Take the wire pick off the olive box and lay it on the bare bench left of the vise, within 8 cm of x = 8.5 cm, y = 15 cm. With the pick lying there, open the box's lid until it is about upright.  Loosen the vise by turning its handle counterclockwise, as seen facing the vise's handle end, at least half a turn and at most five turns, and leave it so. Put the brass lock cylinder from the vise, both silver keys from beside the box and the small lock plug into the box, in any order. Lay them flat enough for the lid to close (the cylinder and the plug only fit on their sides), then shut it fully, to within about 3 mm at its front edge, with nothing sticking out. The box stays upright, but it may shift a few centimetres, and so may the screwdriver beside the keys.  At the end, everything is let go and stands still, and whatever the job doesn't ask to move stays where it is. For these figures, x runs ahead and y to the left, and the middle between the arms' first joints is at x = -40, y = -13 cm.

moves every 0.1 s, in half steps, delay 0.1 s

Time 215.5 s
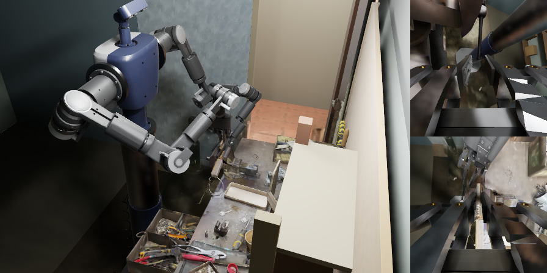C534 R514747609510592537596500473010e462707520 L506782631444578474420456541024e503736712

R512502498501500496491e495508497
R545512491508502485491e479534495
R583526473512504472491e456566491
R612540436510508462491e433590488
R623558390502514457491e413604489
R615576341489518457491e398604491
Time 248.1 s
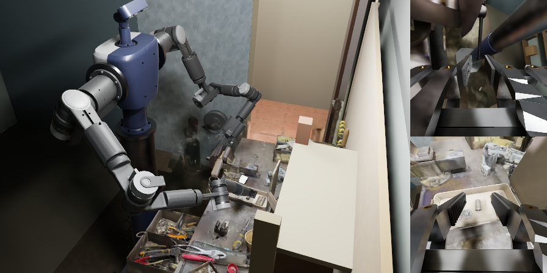C534 R542776555543566561582500443049e440698459 L506782631444578474420456541025e503736712

R491476483
R492478485
R497488490
R499498496
hold
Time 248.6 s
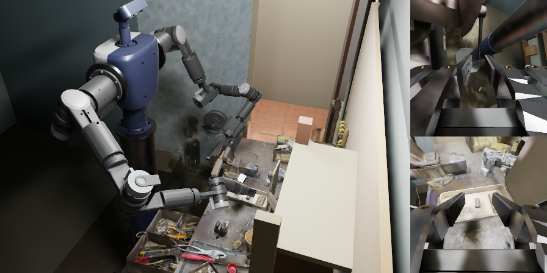C534 R540771552543566561582500443051e438694455 L506782631444578474420456541025e503736712

hold
R505496493500504500500e497498496
R514486476500510500500e495492491
R529476451498518500500e490486485
R542464431498526502500e487480480
R548452420498532500500e486476478
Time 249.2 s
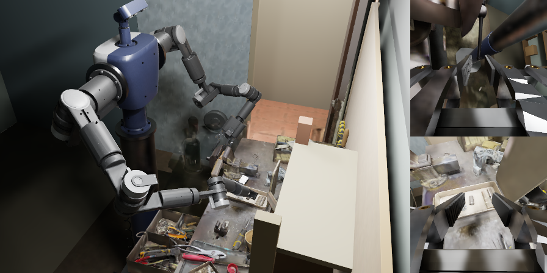C534 R544769545548568556576501435051e437693453 L506782631444578474420456541025e503736712

R550446416498532498500e484476476
R547446422499528496500e485478478
R539454435501524496500e487482484
R524470458501514496500e490488489
R509486482500506498500e495494495
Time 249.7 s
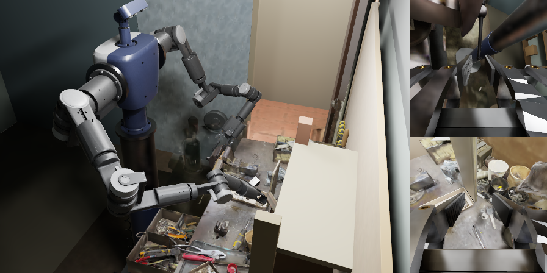C534 R554758527561567543557501418051e434688449 L506782631444578474420456541025e503736712

R501496496
hold
hold
hold
R507500509
R513500520
